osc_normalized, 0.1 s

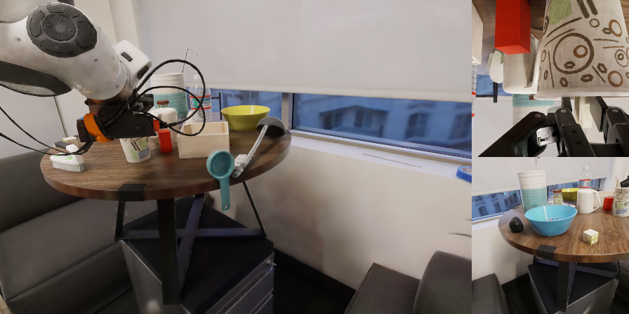R 439 -19 122, 60 66 -45, -74 67 0, 24. Camera 87 -613 241, 74 56 -37, 59 -80 -4

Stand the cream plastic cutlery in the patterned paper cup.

[-0.046, -0.050, 0.109, 0.000, 0.000, 0.000, 0.04]
